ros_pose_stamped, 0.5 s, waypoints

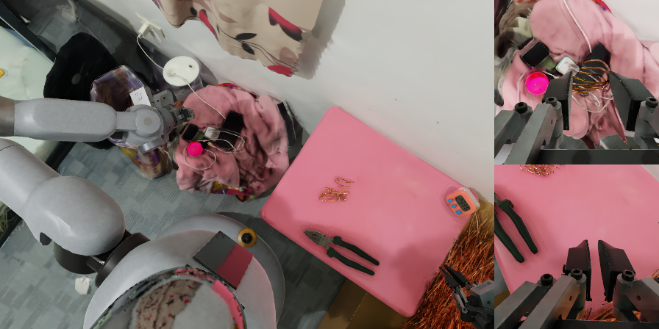R 344 -407 790, 36 61 -71, 86 -51 0, 11. L 325 349 579, 43 4 -90, 76 -56 34, 34. Camera 154 7 1669, 14 10 -98, 58 -81 0
right_pose: {position: {x: 0.3442, y: -0.4068, z: 0.7898}, orientation: {x: -0.804, y: -0.457, z: -0.330, w: 0.189}}
right_gripper: {position: 0.0111}
left_pose: {position: {x: 0.3252, y: 0.3489, z: 0.5792}, orientation: {x: 0.859, y: 0.463, z: 0.201, w: 0.088}}
left_gripper: {position: 0.0342}

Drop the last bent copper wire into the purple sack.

right_pose: {position: {x: 0.3441, y: -0.4068, z: 0.7898}, orientation: {x: -0.804, y: -0.457, z: -0.330, w: 0.189}}
right_gripper: {position: 0.0120}
left_pose: {position: {x: 0.2800, y: 0.5157, z: 0.5011}, orientation: {x: 0.841, y: 0.511, z: 0.177, w: -0.009}}
left_gripper: {position: 0.0003}
